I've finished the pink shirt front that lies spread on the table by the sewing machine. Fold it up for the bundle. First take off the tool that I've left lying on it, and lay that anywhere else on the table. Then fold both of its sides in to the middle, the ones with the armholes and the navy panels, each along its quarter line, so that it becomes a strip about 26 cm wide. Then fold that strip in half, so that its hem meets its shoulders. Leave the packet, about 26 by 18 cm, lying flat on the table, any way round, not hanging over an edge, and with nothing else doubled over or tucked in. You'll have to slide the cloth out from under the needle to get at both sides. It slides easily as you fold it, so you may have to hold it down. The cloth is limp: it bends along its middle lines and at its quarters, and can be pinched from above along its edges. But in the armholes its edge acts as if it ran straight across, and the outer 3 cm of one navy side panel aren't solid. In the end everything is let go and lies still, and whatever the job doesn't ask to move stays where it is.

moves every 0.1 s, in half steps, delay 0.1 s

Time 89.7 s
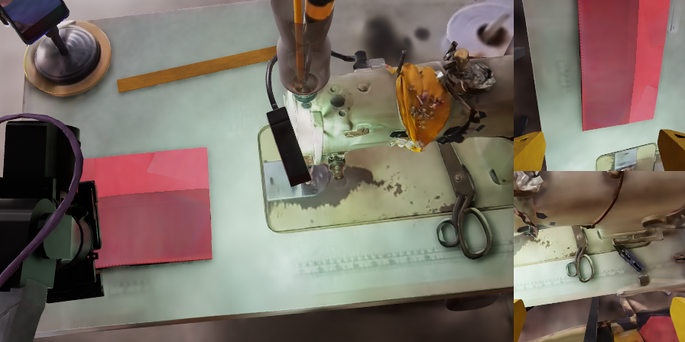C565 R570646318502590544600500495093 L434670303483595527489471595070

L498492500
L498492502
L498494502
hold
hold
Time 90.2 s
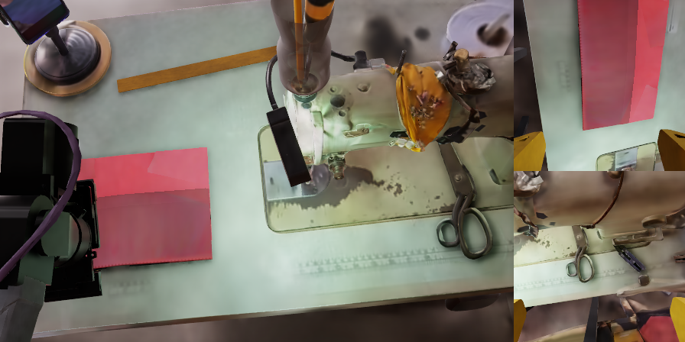C565 R570646318502590544600500495093 L434669304483595526490472595070

hold
hold
hold
hold
hold
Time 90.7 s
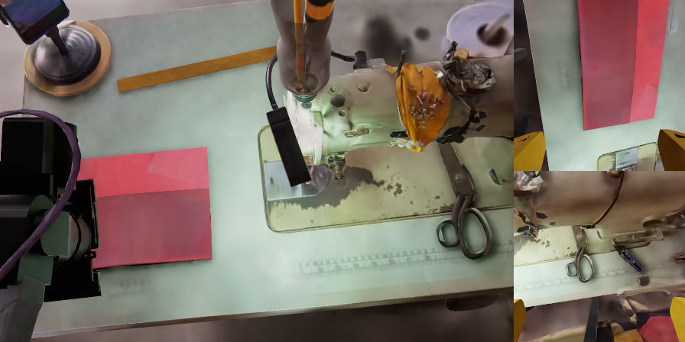C565 R570646318502590544600500495093 L434669303483595526490472596070

hold
hold
hold
hold
hold
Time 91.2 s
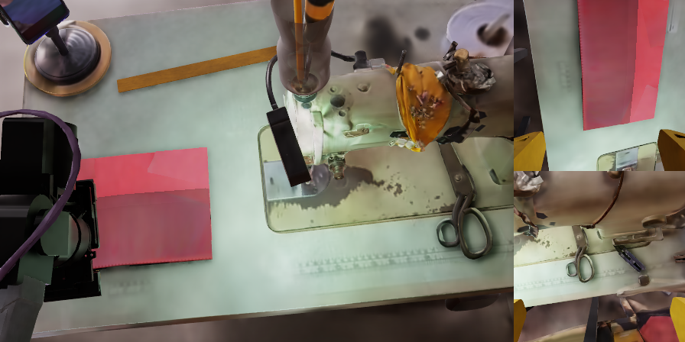C565 R570646318502590544600500495093 L434669303483595526490472596070

hold
hold
hold
hold
hold
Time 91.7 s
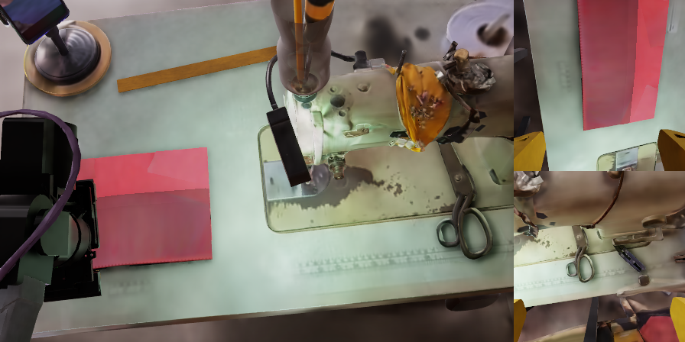C565 R570646318502590544600500495093 L434669303483595526490472596070

done
